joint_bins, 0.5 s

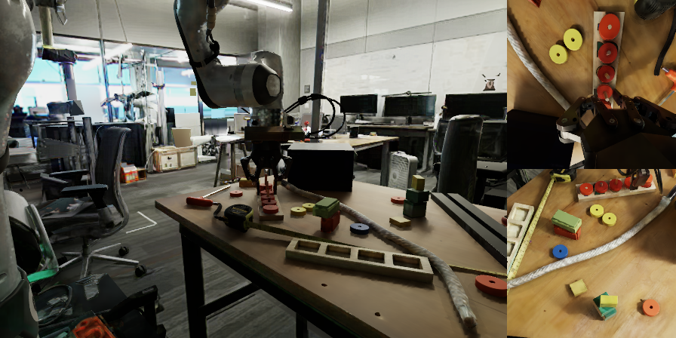R joints 24 31 -1 -108 2 139 -30, 585 249 28, 0 0 -100, -78 62 0, 35. Camera 56 -320 248, 63 75 -20, 76 -65 -2

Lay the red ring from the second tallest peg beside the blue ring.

128 113 127 128 128 112 128 57
